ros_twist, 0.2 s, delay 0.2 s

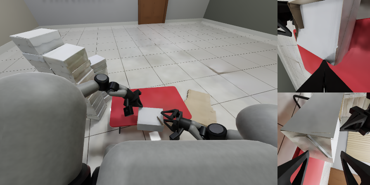R 344 -83 56, 54 78 -30, 17 25 95, 65. L 404 40 81, -4 -65 -76, 6 76 -65, 0. Base. Camera 63 60 534, 70 -1 -71, -1 -100 0

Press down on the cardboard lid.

right_twist: {linear: {x: -0.012, y: 0.000, z: 0.006}, angular: {x: -0.01, y: 0.02, z: 0.04}}
right_gripper: {position: 0.066}
left_twist: {linear: {x: 0.005, y: 0.000, z: 0.010}, angular: {x: -0.01, y: -0.01, z: 0.00}}
left_gripper: {position: 0.000}
cmd_vel: {linear: {x: 0.000, y: 0.000}, angular: {z: 0.00}}
